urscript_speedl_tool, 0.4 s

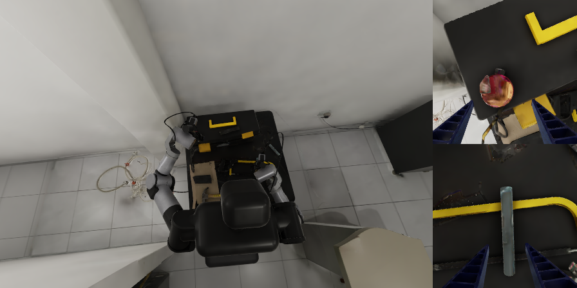R 280 1296 300, 4 92 39, 99 1 -13, 51. L -155 1069 466, 12 87 47, 97 1 -26, 80. Camera 1369, -2 94 35, 100 2 0

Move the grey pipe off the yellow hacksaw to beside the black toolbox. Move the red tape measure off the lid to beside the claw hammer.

speedl(in_tool([-0.001, 0.002, 0.016, 0.00, 0.00, 0.00]), a=5) # right
rq_move(131) # right
speedl(in_tool([-0.003, -0.010, 0.014, 0.02, -0.02, -0.01]), a=5) # left
rq_move(58) # left
